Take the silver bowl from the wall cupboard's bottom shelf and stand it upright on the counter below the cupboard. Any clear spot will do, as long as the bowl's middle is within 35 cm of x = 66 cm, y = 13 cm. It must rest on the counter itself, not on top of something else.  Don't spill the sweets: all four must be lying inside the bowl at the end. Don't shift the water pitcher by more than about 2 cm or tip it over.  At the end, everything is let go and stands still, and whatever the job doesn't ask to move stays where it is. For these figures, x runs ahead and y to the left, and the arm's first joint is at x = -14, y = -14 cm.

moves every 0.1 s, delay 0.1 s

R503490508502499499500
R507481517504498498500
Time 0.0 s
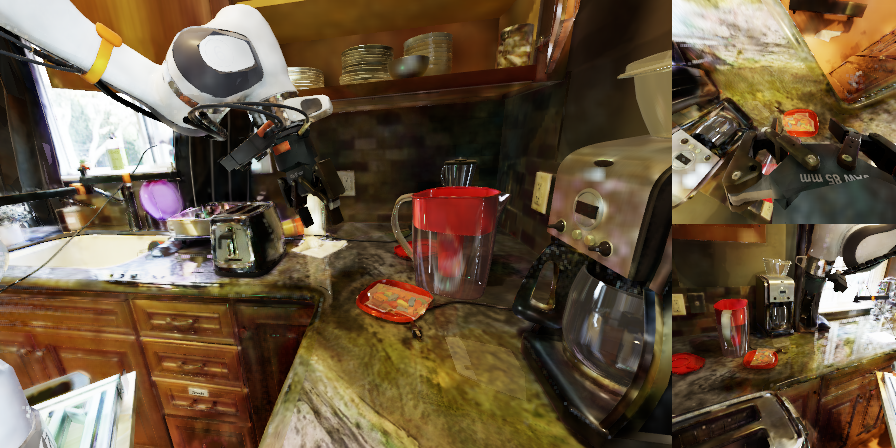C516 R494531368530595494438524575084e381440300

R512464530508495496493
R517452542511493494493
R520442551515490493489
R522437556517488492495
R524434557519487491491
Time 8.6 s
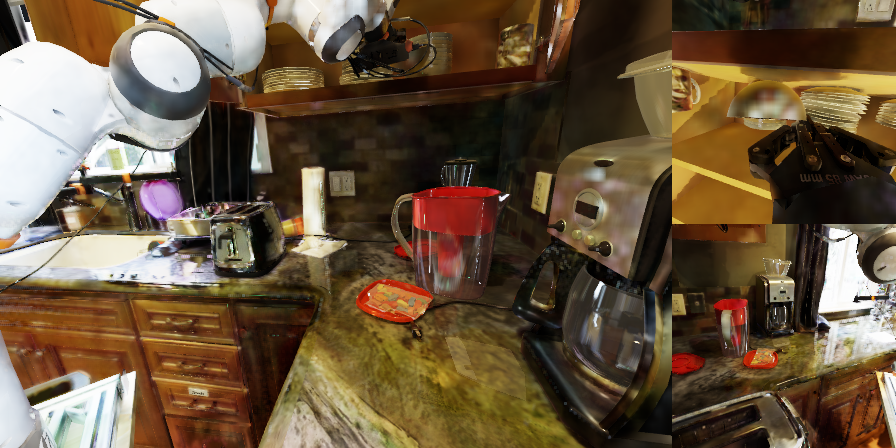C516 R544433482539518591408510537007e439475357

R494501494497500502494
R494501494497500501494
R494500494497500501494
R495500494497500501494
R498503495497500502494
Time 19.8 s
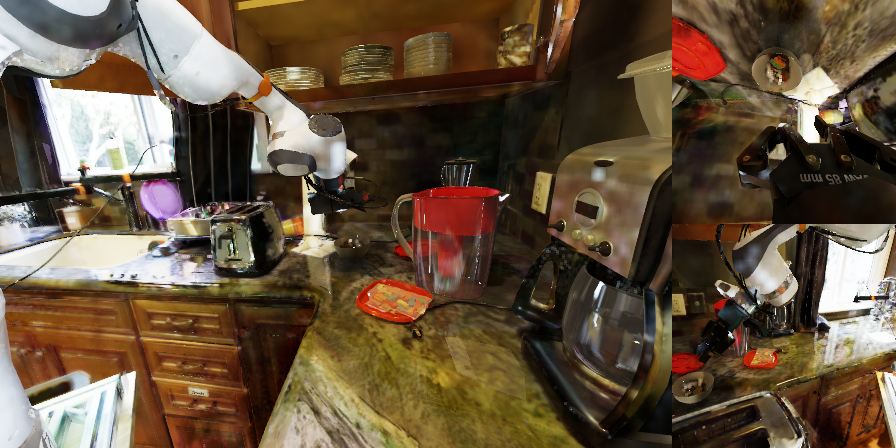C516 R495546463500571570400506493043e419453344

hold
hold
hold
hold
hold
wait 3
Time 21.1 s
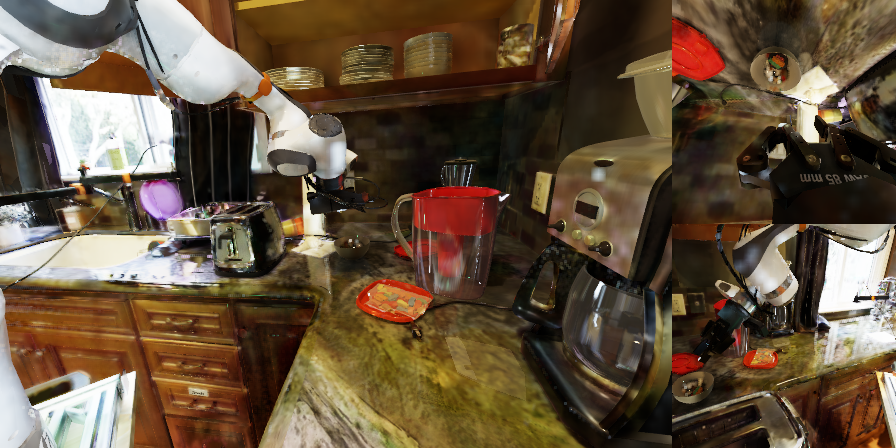C516 R495545463499571571400506493043e419453344

hold
hold
hold
hold
hold
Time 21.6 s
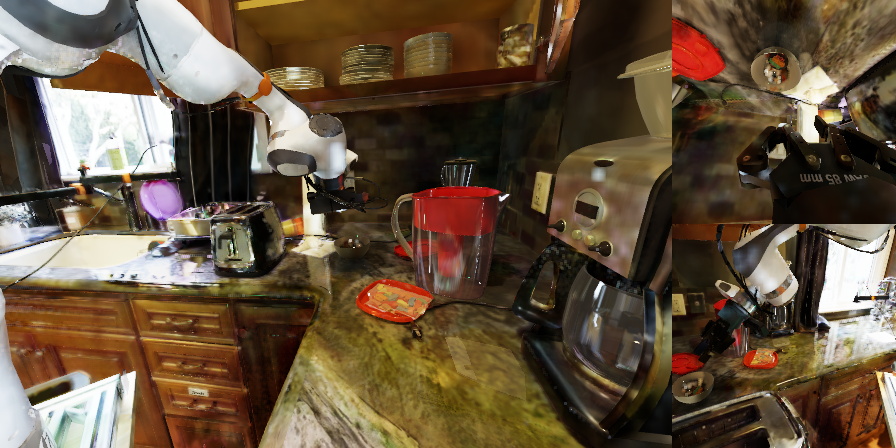C516 R495545463499571571400506493043e419453344

done
